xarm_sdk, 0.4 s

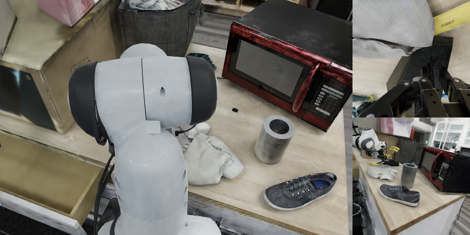R 487 232 54, 54 26 -80, -43 90 0, 22. Camera -151 -93 854, 62 22 -76, 33 -94 -1
arm.set_servo_cartesian([486.8, 232.3, 54.3, 179.9, 36.6, -154.6])
arm.set_gripper_position(214)

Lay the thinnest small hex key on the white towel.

arm.set_servo_cartesian([486.7, 232.6, 54.3, 179.9, 36.7, -154.6])
arm.set_gripper_position(5)
